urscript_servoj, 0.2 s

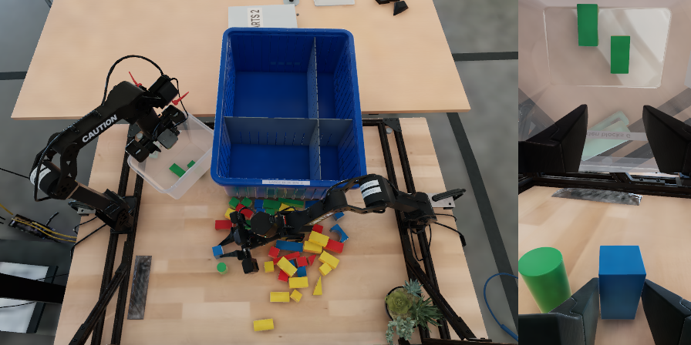R joints 7 137 75 40 -7 -3, -94 136 37, -24 90 -38, 97 25 0, 27. L joints 54 83 72 -77 0 93, 202 313 175, 4 -3 -100, -77 63 -5, 39. Camera -304 22 1037, 42 0 -91, -2 -100 -1
servoj([0.1296, 2.3869, 1.3064, 0.6955, -0.1214, -0.0536]) # right
rq_move(168) # right
servoj([0.9406, 1.4401, 1.2631, -1.3483, -0.0041, 1.6233]) # left
rq_move(130) # left

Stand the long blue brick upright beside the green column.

servoj([0.1297, 2.3871, 1.3043, 0.6993, -0.1213, -0.0534]) # right
rq_move(255) # right
rq_move(132) # left
